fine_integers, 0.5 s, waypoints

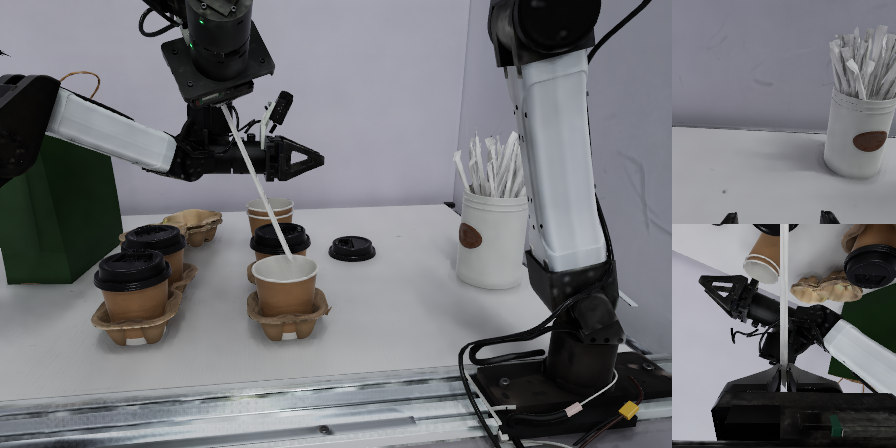R 217 -24 311, 87 11 -48, -28 91 -30, 4. L 427 -158 194, 7 -100 -5, -100 -8 1, 36. Camera -395 -84 339, 94 -13 -31, -13 -99 0
21671,-2361,31081,-4892,20205,-1338,387,42705,-15824,19394,13055,-12025,12340,3635

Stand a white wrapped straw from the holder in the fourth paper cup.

23375,641,24034,-6066,21164,-2756,168,42705,-15824,19396,13039,-12025,12364,3598
